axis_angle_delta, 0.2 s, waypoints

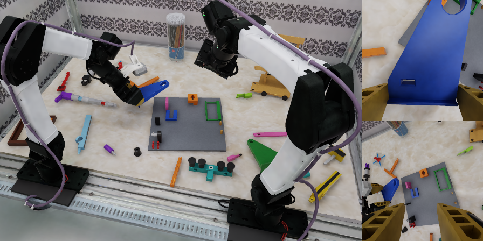R 300 -95 243, 56 26 -78, -4 -94 -35, 42. L 313 156 78, 22 -51 -83, -72 -66 21, 85. Camera -433 -181 755, 69 17 -70, 23 -97 -1

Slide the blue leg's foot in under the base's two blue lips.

right position: 0.7 3.3 2.0; rotation: 0.82 -0.47 -0.33 7.8; gripper: 4.2
left position: 2.1 -4.0 3.8; rotation: -0.70 -0.48 -0.54 15.7; gripper: 4.3
